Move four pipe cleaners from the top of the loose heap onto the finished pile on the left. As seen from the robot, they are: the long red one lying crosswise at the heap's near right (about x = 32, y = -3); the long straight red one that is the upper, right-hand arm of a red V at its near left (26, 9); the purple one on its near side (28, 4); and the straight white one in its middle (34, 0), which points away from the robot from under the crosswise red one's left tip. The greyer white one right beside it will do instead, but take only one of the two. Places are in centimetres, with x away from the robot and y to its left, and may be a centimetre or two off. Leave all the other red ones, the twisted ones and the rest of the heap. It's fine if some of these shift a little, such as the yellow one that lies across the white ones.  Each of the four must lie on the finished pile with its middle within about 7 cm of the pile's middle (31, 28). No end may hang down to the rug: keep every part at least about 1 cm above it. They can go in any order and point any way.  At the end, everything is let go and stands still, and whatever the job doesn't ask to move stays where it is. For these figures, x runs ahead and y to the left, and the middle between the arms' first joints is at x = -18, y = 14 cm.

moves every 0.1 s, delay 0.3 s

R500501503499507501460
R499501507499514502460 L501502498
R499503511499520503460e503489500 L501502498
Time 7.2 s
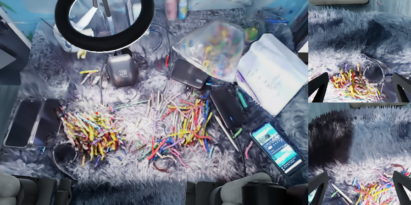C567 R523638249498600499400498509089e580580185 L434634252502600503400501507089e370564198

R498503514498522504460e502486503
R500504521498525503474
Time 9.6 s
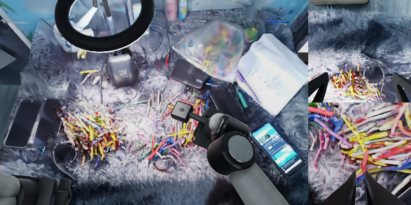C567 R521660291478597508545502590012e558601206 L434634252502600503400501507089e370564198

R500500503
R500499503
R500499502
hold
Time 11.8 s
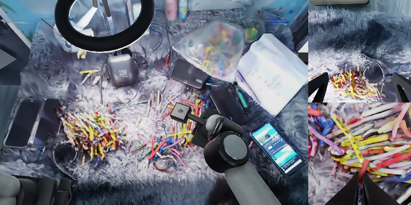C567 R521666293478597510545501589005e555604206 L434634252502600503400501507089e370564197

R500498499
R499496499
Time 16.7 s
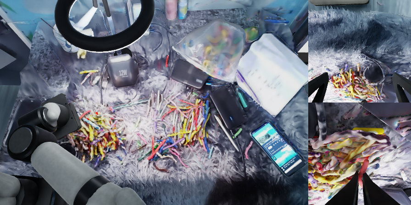C567 R435657304509597523456483588005e491581231 L434634252502600503400501507089e370564197

R499499500500500500514
R500499500500500500509
R499500500500500500506
hold
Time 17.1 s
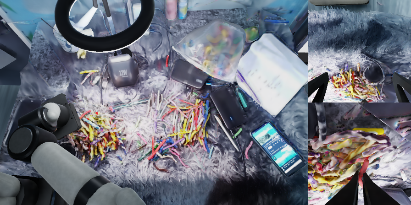C567 R435657304509597523456483588010e491581231 L434634252502600503400501507089e370564197

hold
hold
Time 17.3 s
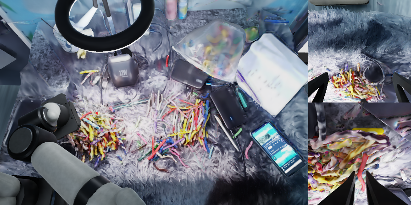C567 R435657304509597523456483588014e491581231 L434634252502600503400501507089e370564197

R503491499
R506483499
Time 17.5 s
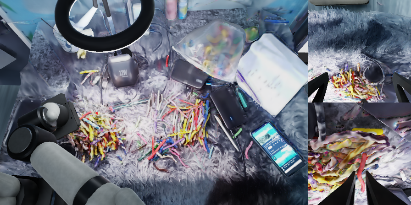C567 R434657304509597523456483588014e490581231 L434634252502600503400501507089e370564197

R529480496498499499500
R553483495498500497500
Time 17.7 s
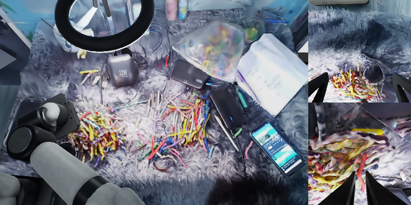C567 R433656303508597523456482588014e492581232 L434634252502600503400501507089e370564197

R576496494497501495500
R584504492496501495500
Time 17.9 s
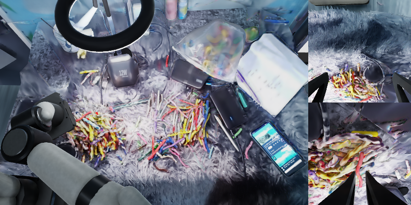C567 R434650302505597523453482587014e499581233 L434634252502600503400501507089e370564197

R584506490495500495500
R581505489495499495500
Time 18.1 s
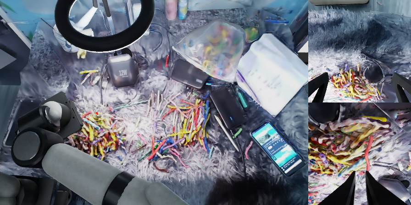C567 R450648299507597521452485586014e516581233 L434634252502600503400501507089e370564197

R578504488495498495500
R577504487495498496500
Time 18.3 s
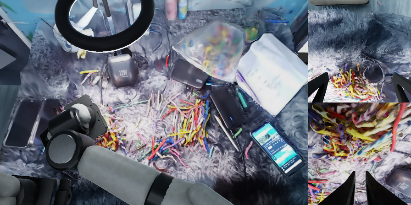C567 R465649296509598518451488586014e529580232 L434634252502600503400501507089e370564197

R574509489496499496500
R570514491497499497500
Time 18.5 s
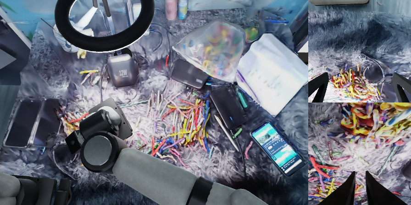C567 R479650293511598515449493585014e540578228 L434634252502600503400501507089e370564197

R551523494496499497500
R535529496496499498500
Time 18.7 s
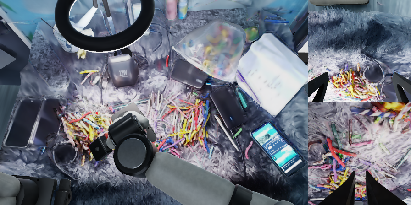C567 R490651291513598513447495585014e547576225 L434634252502600503400501507089e370564197

R516527497497499499500
R507519500
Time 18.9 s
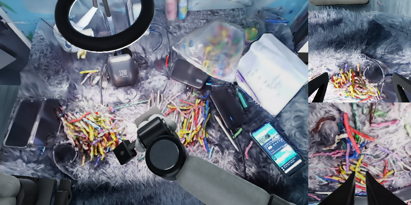C567 R503657289515598511446499584014e553575221 L434634252502600503400501507089e370564197

R504509502
R499502501
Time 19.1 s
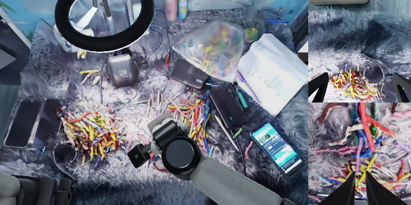C567 R506662288516598508445502584014e554576221 L434634252502600503400501507089e370564197

R498499501
R499499501
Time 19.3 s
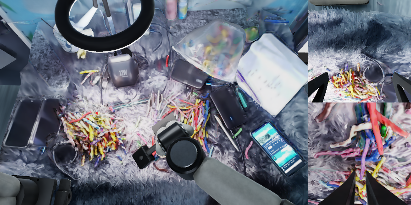C567 R507664288516598508446502584014e553577220 L434634252502600503400501507089e370564197

R499499501
hold
